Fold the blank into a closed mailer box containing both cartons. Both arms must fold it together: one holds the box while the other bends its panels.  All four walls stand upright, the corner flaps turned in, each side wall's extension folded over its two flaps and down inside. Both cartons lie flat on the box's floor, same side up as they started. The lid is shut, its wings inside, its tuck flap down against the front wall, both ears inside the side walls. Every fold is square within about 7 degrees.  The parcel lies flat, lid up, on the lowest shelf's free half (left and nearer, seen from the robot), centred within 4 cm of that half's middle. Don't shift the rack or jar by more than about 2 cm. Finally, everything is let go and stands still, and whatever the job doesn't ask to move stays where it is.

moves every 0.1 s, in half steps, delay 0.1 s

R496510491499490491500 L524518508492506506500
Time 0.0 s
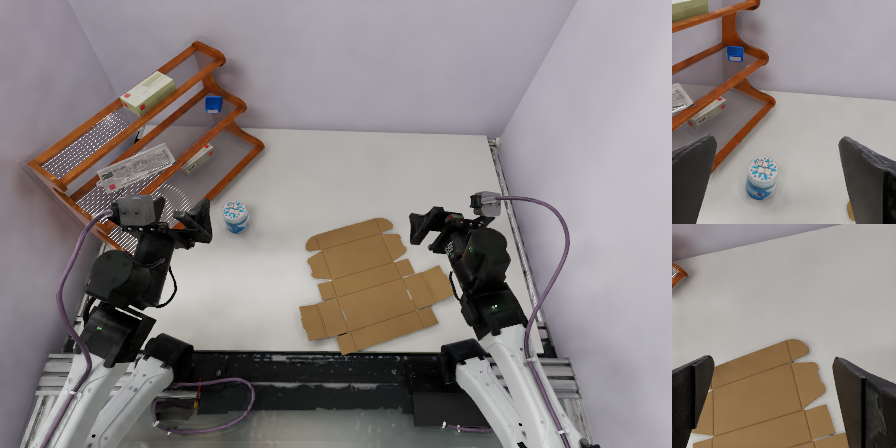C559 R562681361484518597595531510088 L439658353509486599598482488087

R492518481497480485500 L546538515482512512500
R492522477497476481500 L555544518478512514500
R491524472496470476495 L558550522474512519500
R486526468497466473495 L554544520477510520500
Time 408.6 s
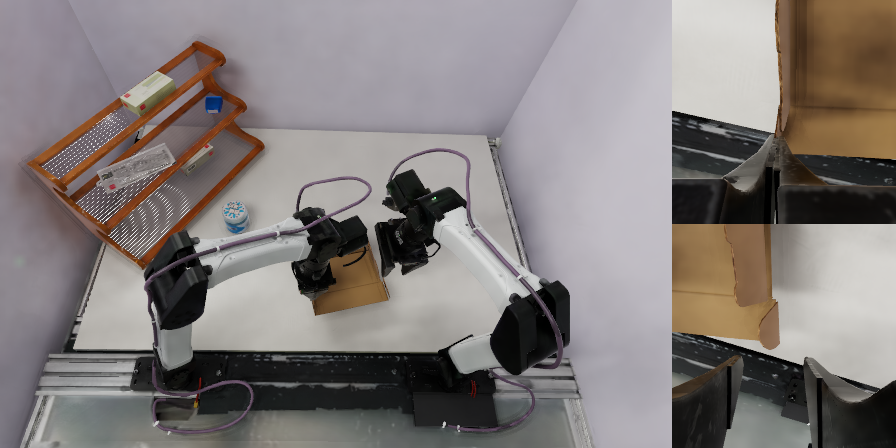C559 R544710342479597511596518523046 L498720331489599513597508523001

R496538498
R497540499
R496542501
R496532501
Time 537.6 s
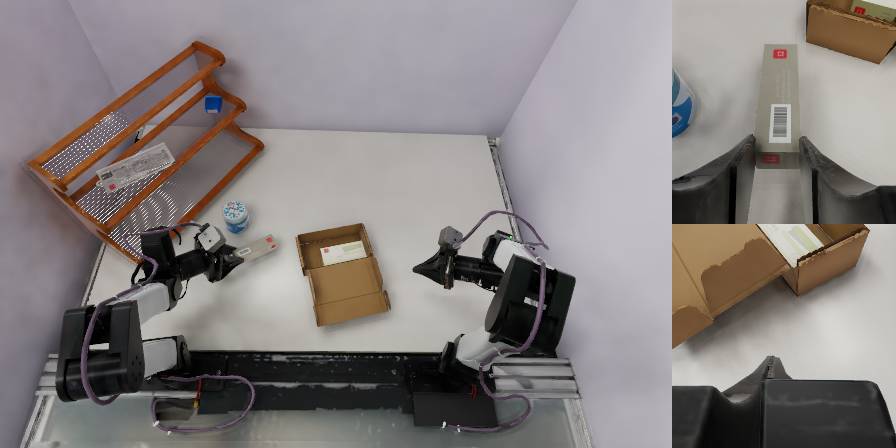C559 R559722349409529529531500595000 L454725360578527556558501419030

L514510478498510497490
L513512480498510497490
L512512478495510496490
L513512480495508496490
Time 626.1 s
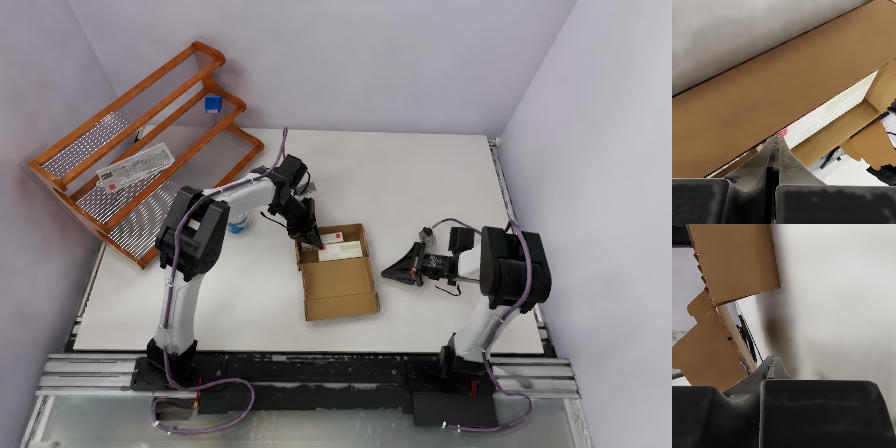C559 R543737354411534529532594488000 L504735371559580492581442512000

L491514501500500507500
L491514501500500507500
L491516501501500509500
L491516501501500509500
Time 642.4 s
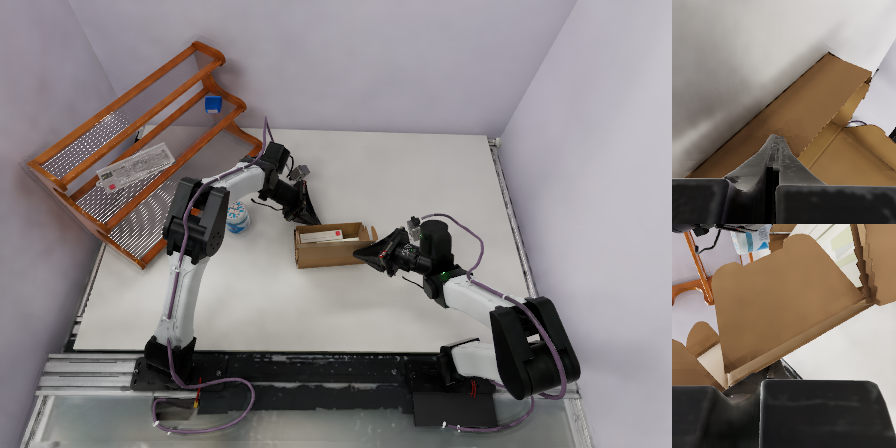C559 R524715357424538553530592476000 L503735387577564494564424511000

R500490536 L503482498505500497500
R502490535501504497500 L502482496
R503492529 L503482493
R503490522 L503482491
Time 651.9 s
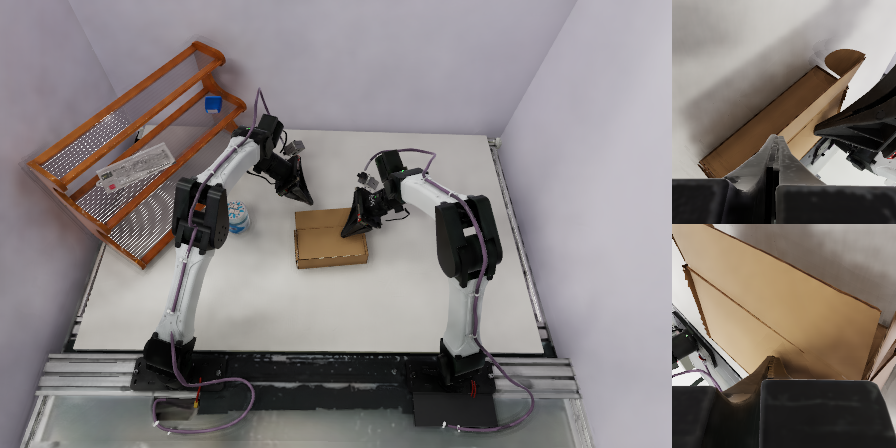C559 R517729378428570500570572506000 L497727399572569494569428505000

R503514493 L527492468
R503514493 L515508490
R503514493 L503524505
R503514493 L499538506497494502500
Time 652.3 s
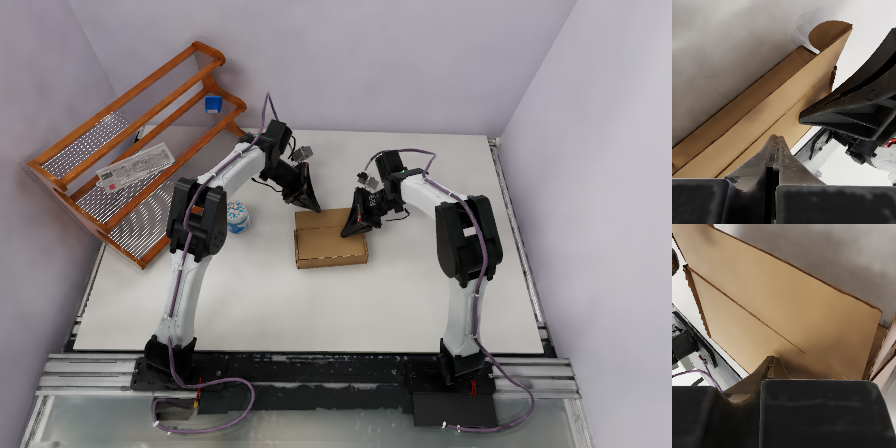C559 R517729378428570500569572506000 L502724392573568494568427502000

R503512493 L496542505495496503500
R504514495 L495540503493496504500
R503514493 L496542501493496504500
R503512493 L494544499492496506500
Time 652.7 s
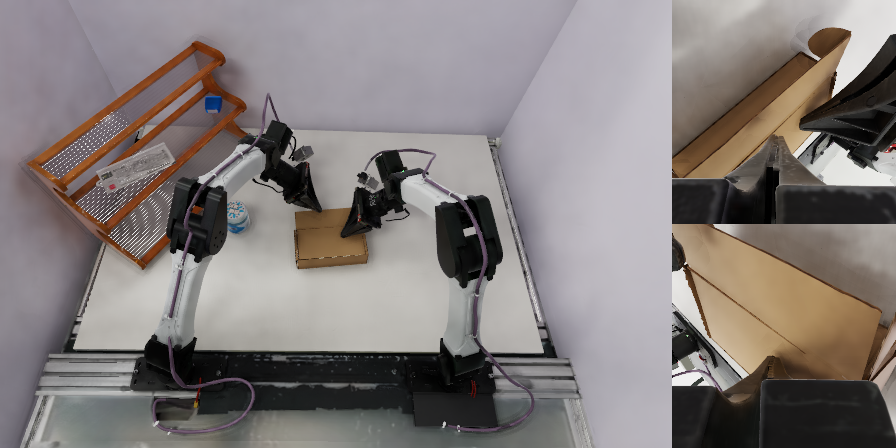C559 R517729378428569500569572506000 L503725393574567495568426501000

R504512495 L494548499492496506500
R504512495 L493550497491496504500
R503512493 L492554496489496505500
R504512495 L493556493489496505500
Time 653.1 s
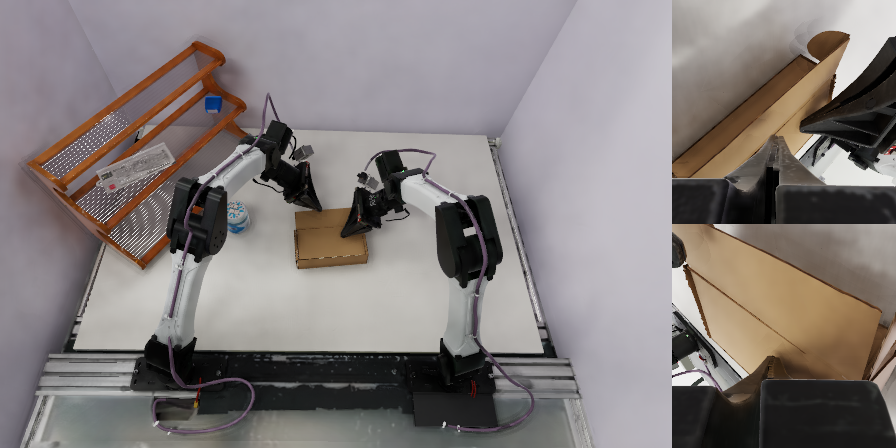C559 R517729378428569500569572506000 L503725394574567496567426500000

R503514493 L493554493489496505500
R504514495 L493556493489496505500
R504514495 L494550494489496505500
R504514495 L495546496491496504500
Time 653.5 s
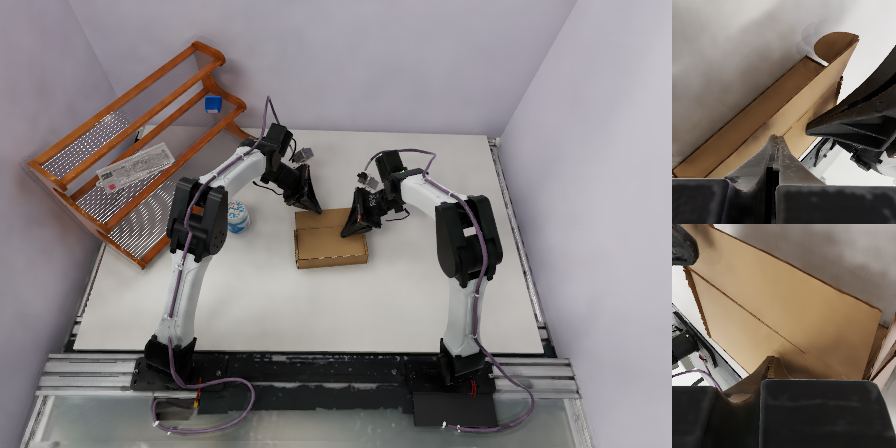C559 R517729378428569500569572506000 L503727393574567496567426500000

R503512493 L494544494489496505500
R503512493 L494544494489496505500
R504512495 L493544493489496505500
R504514495 L493544493489496505500
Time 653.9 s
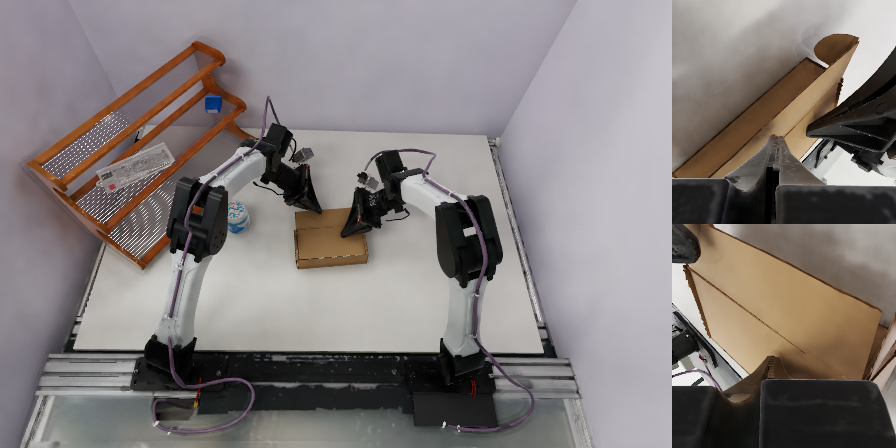C559 R517729378428569500569572506000 L503727394574567496567426500000

R504514495 L494542494489496505500
R503512493 L494532499492496506500
R504512495 L496520501495498503500
R504514495 L496506501
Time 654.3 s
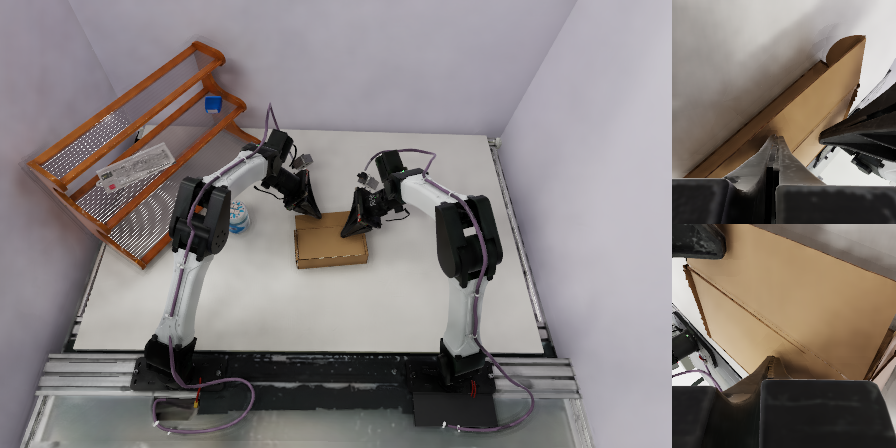C559 R517729378428569500569572506000 L503732392573568494568427504000

R504514495 L497500502
R503512493 L497500502
R503512493 L497498502
R504514495 L497498502
R504514495 L497498502
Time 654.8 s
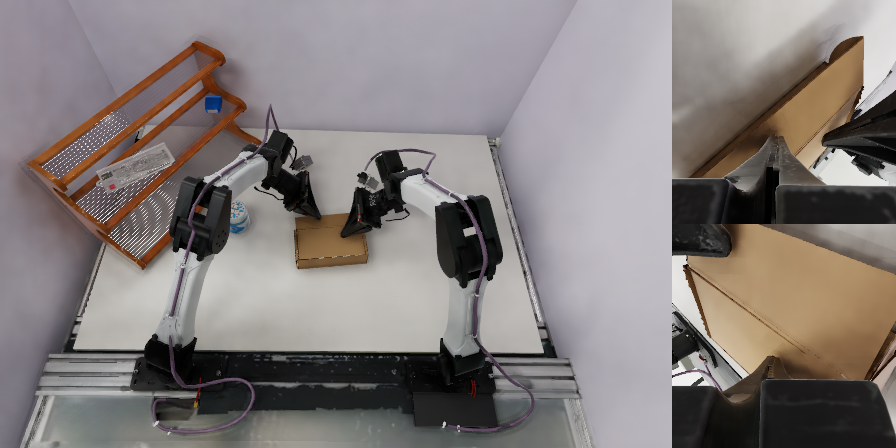C559 R517729378428569500569572506000 L502733392573568494569427505000

R503514493
R504512495
R504512495
R504512495
R503514493
R504514495 L501504494
R503512493 L502514492
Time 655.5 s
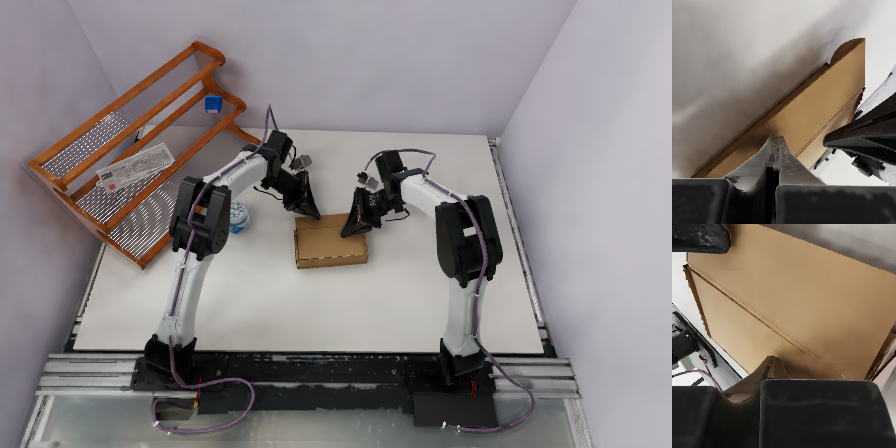C559 R517729378428569500569572506000 L502733393573569494569428505000

R504514495 L501520487
R504514495 L503522483
R504512495 L506514484
R503512493 L509504484506500498500
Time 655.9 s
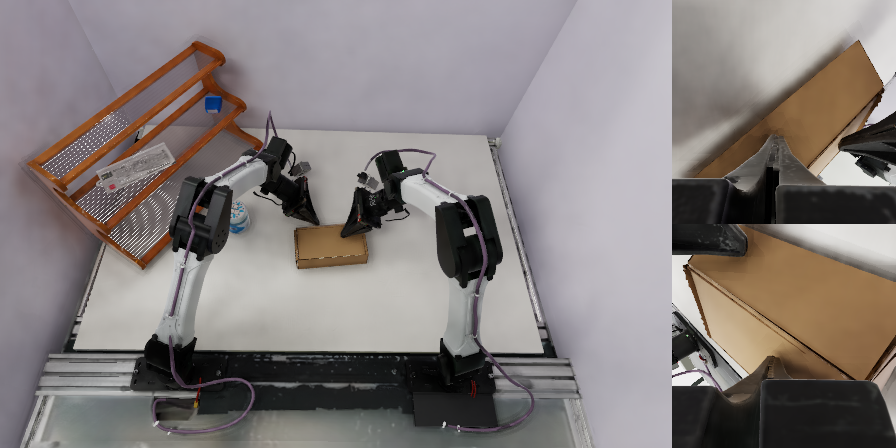C559 R517729378428569500569572506000 L501738390572569492570429507000

R504512495 L512490489509500496500
R504512495 L513478494512500497500
R503514493 L514468496514500496500
R504514495 L514464496513500494500
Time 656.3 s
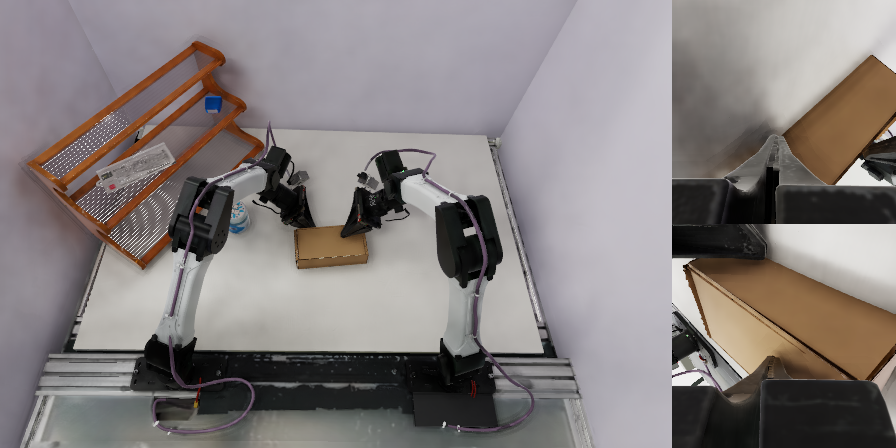C559 R517729378428569500569572506000 L500742387571570491570430509000

R504514495 L516466492511502495500
R504514495 L516470494509502496500
R504512495 L517470496509502496500
R504512495 L515470497509502496500
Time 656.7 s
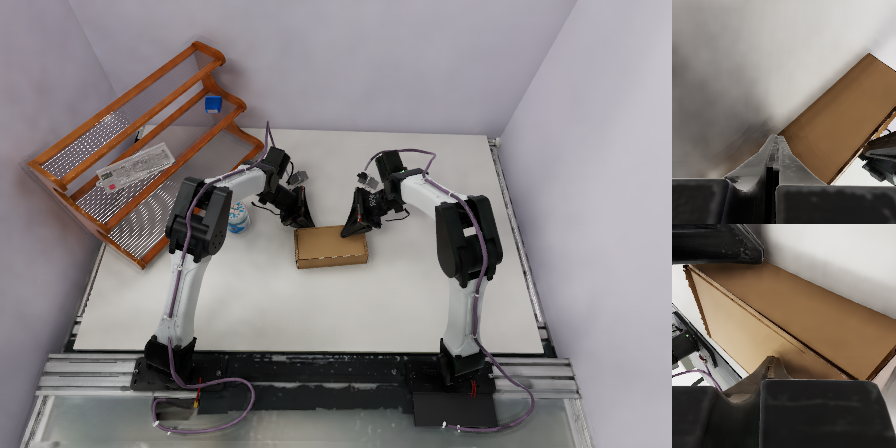C559 R517729378428569500569572506000 L500742386571570493570429509000

R504512495 L515470497509502496500
R504514495 L514468500509502496500
R504512495 L514468500509502496500
R504512495 L513470501507502496500
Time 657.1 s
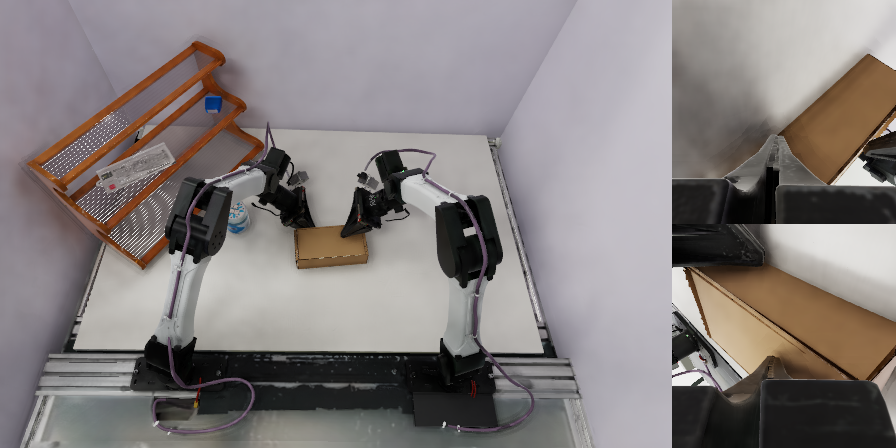C559 R517729378428569500569572506000 L500741386572570493570429508000

R504512495 L508480502
R504512495 L503496501
R504514495 L500504500
R504514495 L500506500
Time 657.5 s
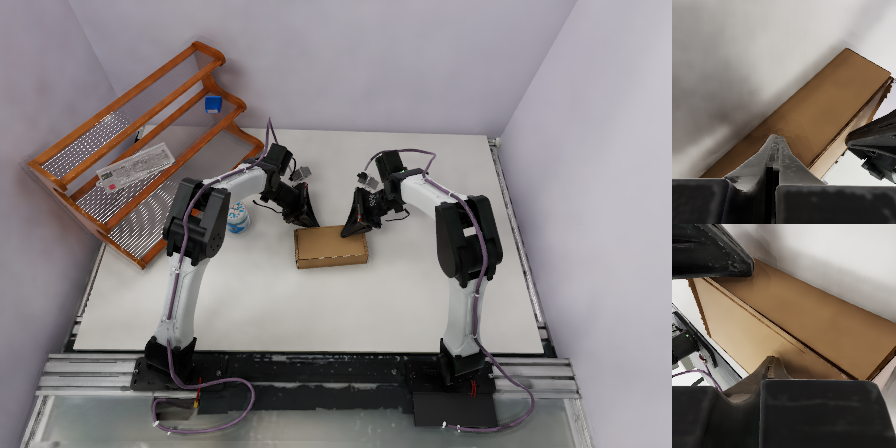C559 R517729378428569500569572506000 L502737386572569495569428505000

R504512495 L500504500
R504514495 L500504500
R504512495 L500504500
R504514495 L500504500
R504514495 L500504500
R504514495 L500504500
R504514495 L502504499
R504512495 L502506496
R504512495 L501506494
R503514493 L500508493
R504514495 L501508490
R504512495 L501508490
R504514495 L501508490
R504512495 L502504492
R504514495 L502504492
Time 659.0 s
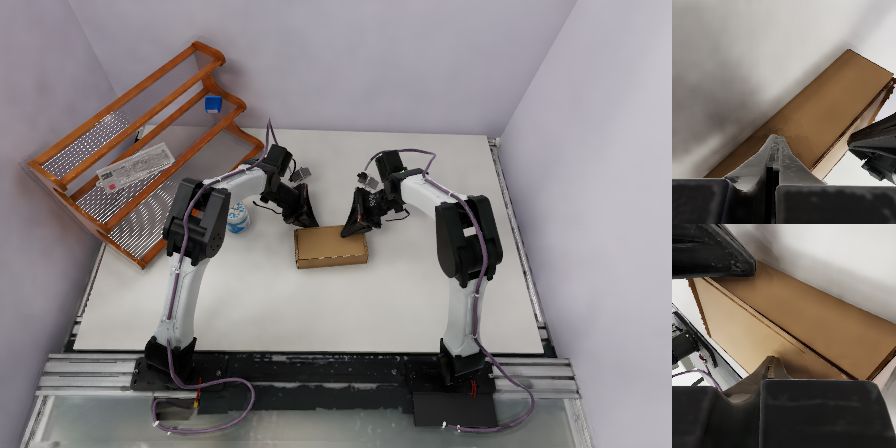C559 R517729378428569500569572506000 L502738386573569495569428505000

R504514495 L502504492
R504514495 L502502492
R504512495 L500500493
R504514495 L500498493
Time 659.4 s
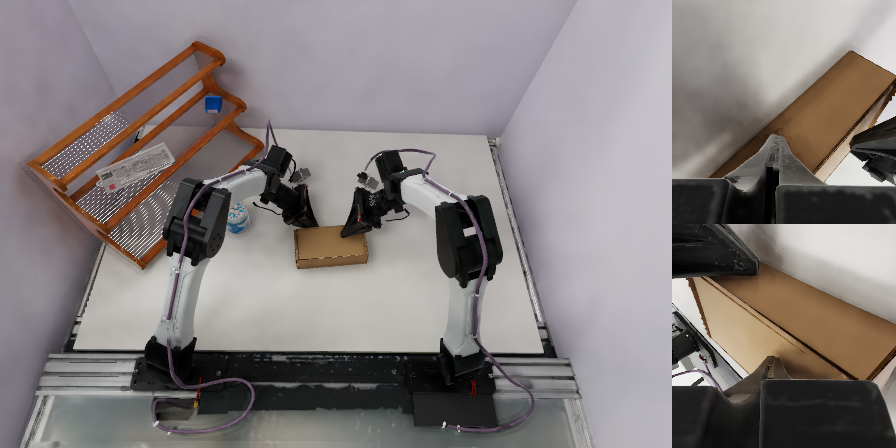C559 R517729378428569500569572506000 L502739386573569496569428505000

R504514495 L500498493
R504514495 L500496493
R504512495 L500496493
R504512495 L500496493
R503514493 L500496493
R504514495 L500498493
R504512495 L500496493
R504514495 L501496494
R504514495 L501498494
R504512495 L502496496
R504512495 L499494506
R504512495 L496492515
R504492495 L494490523
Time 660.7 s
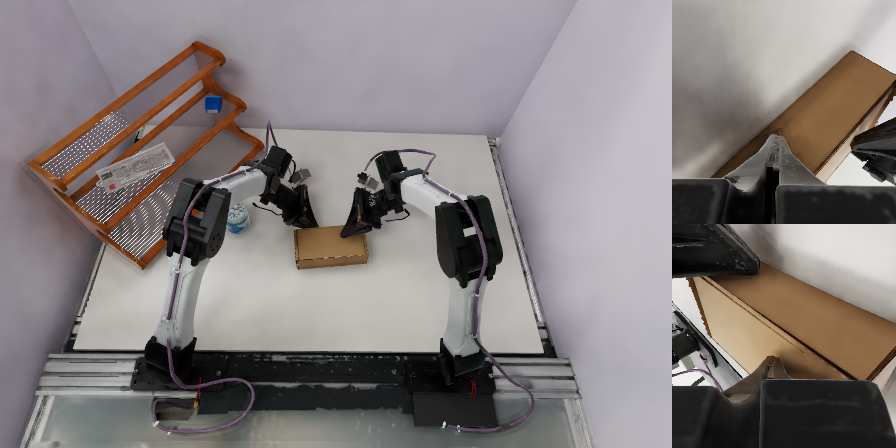C559 R517729377428569500569572505000 L502739386573569495569428505000

R505472497 L492490534
R497474507 L474484537
R493474514 L459488539
R490476521 L449494536
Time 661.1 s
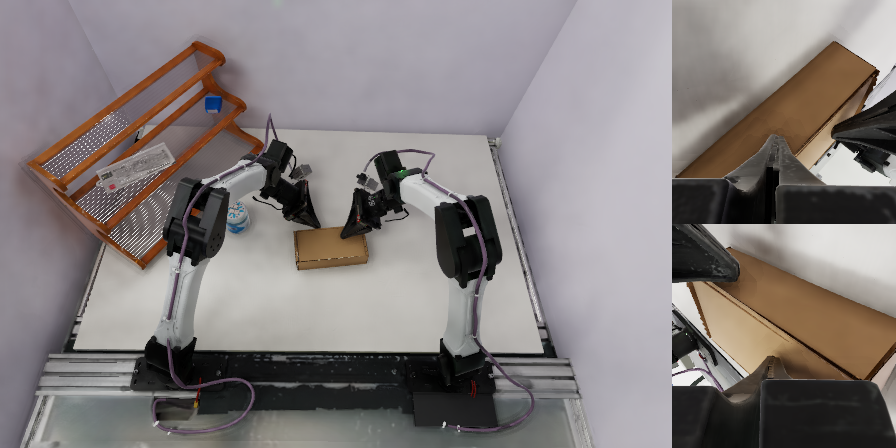C559 R516729376430571498571570505000 L502734386573568492569428506000

R491476523 L453500538506498501500
R491476525 L457498540510498501500
R490476528502502506500 L465498538510498501500
R487474530502502506500 L468496535512500499500
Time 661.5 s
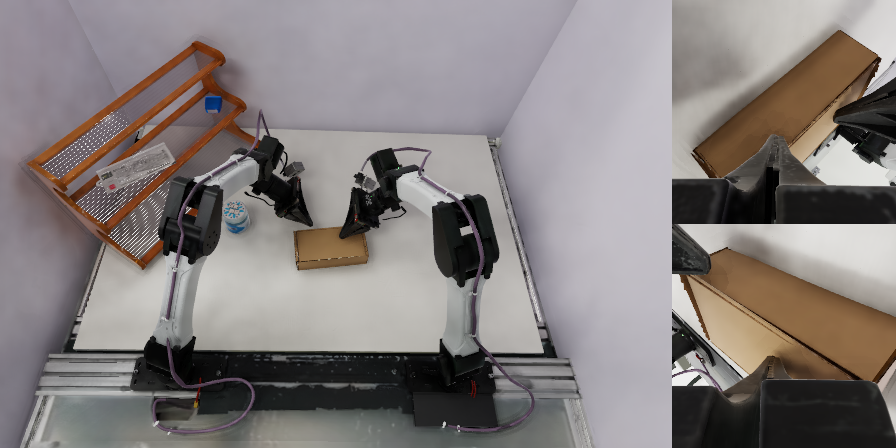C559 R516729377432573497573568504000 L497732386572569491569428508000

R487474530504502507500 L469492540512498499500
R487474528504502507500 L468490543513498498500
R489474527504502507500 L468490543513498498500
R487474528504502507500 L470490542513498498500
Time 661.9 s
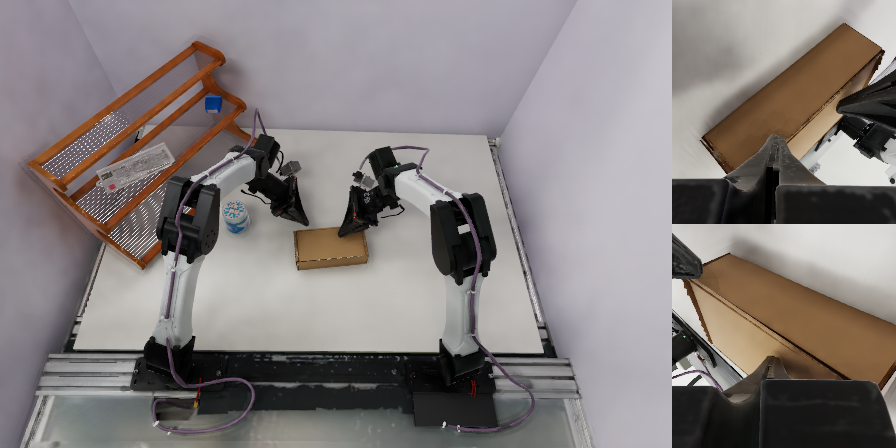C559 R515729378432573497573568504000 L494731386572569490570429509000

R488474529504502507500 L470490542513498498500
R489474527504502507500 L476492540513498498500
R491474525503502508500 L480496539513498498500
R491476523503502508500 L484498537513498498500
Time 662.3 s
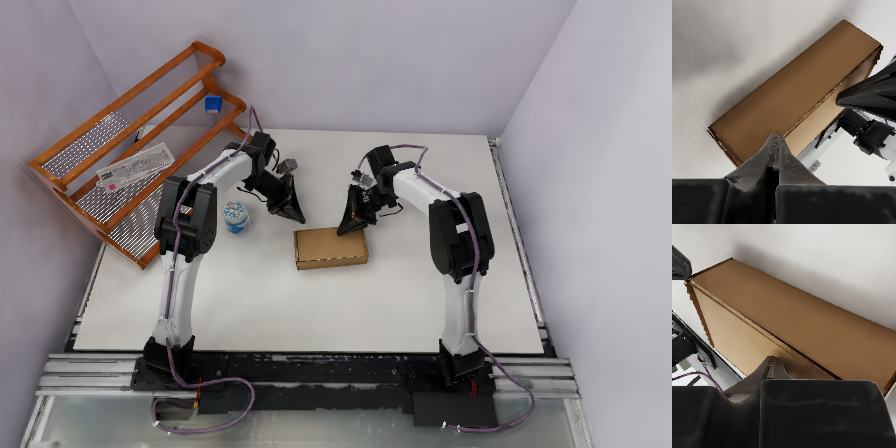C559 R514729379432573497573568505000 L492730387572569490570429509000

R493476522503504508500 L487500538513498498500
R493474522504504507500 L485500539515498497500
R493476522504502507500 L485500539515498497500
R493476522504502507500 L487502535512498497500
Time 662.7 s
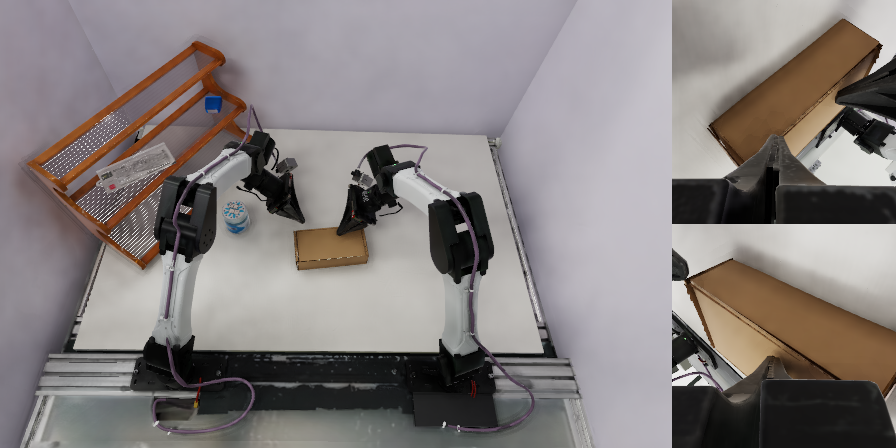C559 R514729379432573497573568504000 L491729388572569490570429508000

R494478516504502507500 L492506527509498499500
R499486506 L498510516
R500490500 L503514505
R500492500 L503516498
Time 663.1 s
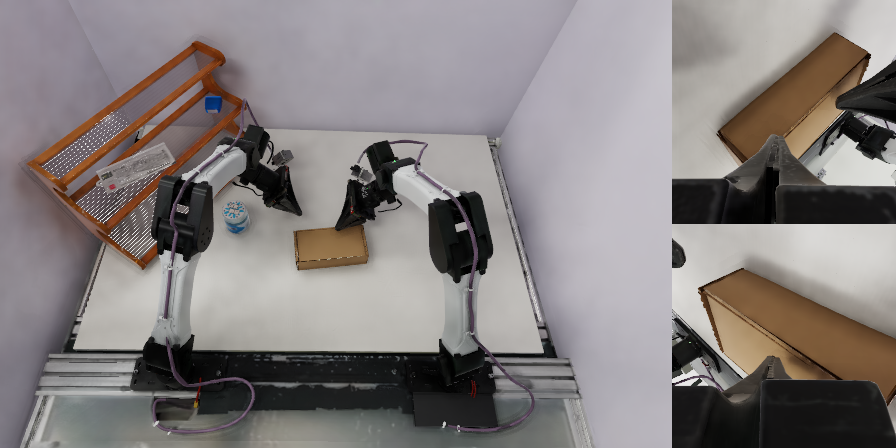C559 R513727381431572499572569505000 L490728392573568495569427504000

R499492498 L502510496
R499494498 L502504496
R500496500 L502502496
L502502496
